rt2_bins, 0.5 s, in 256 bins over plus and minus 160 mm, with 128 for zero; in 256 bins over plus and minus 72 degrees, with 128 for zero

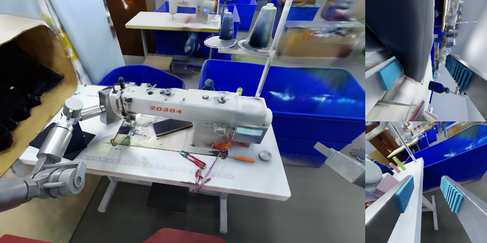R 448 -400 118, 90 16 -41, -1 -92 -39, 44. L 690 357 46, 85 -40 -34, 31 -14 94, 68. Base. Head 9 46. Camera 56 10 586, 69 10 -71, 14 -99 0

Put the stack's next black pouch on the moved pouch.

0 128 128 128 128 128 128 102 128 128 146 127 124 127 119 128 128 128 128 128
